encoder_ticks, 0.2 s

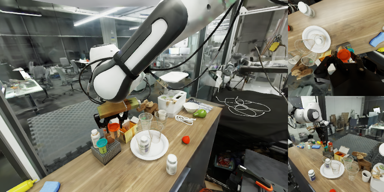R joints 10 31 6 -101 -11 137 38, 667 174 204, 11 -3 -99, 29 96 0, 51. Camera 267 383 541, 64 -66 -40, -73 -68 -5
2157,2406,2121,903,1928,3612,2482,51

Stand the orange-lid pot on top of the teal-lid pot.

2184,2504,2118,1066,1933,3530,2509,10
